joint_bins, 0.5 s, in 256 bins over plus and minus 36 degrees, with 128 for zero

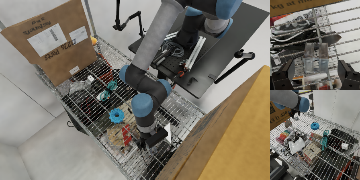R joints -177 -41 83 -138 -71 -71, 726 253 55, 9 33 -94, 97 -26 0, 60. Camera 887 294 781, -40 -35 -85, -66 75 0

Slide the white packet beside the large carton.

127 126 129 130 128 127 179
